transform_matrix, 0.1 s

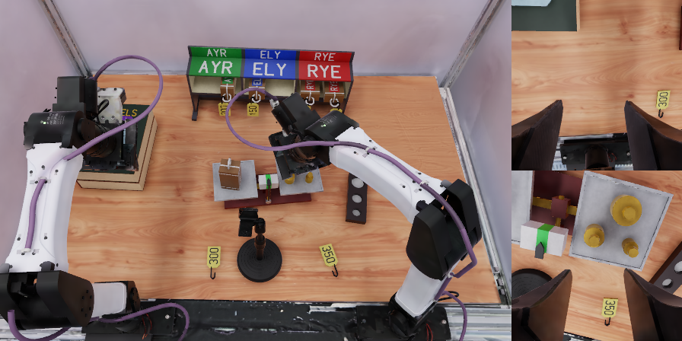R 312 -68 159, 42 14 -90, 35 -94 2, 52. L 270 312 241, 46 -6 -89, -3 -100 5, 58. Camera -164 16 965, 50 1 -86, 2 -100 0
right matrix: 0.836 0.352 0.420 0.312 0.322 -0.936 0.144 -0.068 0.444 0.015 -0.896 0.159; gripper: 0.052
left matrix: 0.887 -0.033 0.461 0.270 -0.007 -0.998 -0.058 0.312 0.462 0.048 -0.885 0.241; gripper: 0.058

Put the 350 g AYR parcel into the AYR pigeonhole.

right matrix: 0.854 0.305 0.421 0.267 0.276 -0.952 0.130 -0.092 0.440 0.005 -0.898 0.139; gripper: 0.053
left matrix: 0.911 0.279 0.303 0.276 0.315 -0.946 -0.074 0.263 0.266 0.163 -0.950 0.235
